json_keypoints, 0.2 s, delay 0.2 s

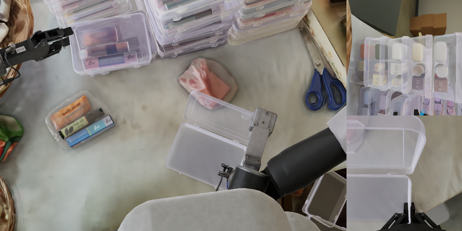R 168 -118 25, 15 -9 -98, -52 -85 0, 2. L 499 195 123, 31 -89 -34, 11 -33 94, 31. Camera 108 35 1142, 18 -3 -98, -17 -99 0
{"right": {"points": [149.8, -106.8, 142.8, 174.0, -108.6, 24.7, 162.3, -127.7, 24.7]}, "left": {"points": [461.4, 301.5, 164.5, 501.2, 186.8, 146.9, 495.8, 203.4, 99.4]}}

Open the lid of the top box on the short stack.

{"right": {"points": [149.8, -109.4, 153.0, 173.1, -112.3, 34.9, 162.8, -129.4, 35.0]}, "left": {"points": [460.6, 296.1, 162.9, 499.0, 186.0, 132.6, 496.5, 193.4, 111.2]}}
